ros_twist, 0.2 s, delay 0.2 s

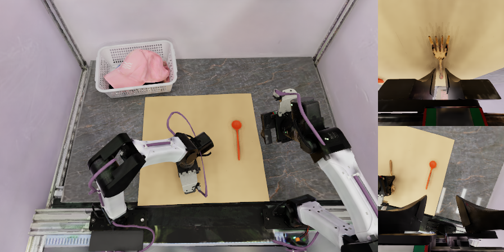R 251 -234 211, 67 19 -72, 28 -96 1, 81. L 234 75 14, 14 4 -99, -24 97 0, 23. Camera -140 38 963, 48 2 -88, -1 -100 -2

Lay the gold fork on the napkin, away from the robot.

right_twist: {linear: {x: 0.000, y: 0.000, z: 0.000}, angular: {x: 0.00, y: 0.00, z: 0.00}}
right_gripper: {position: 0.082}
left_twist: {linear: {x: 0.003, y: -0.002, z: 0.069}, angular: {x: 0.00, y: -0.03, z: 0.01}}
left_gripper: {position: 0.000}
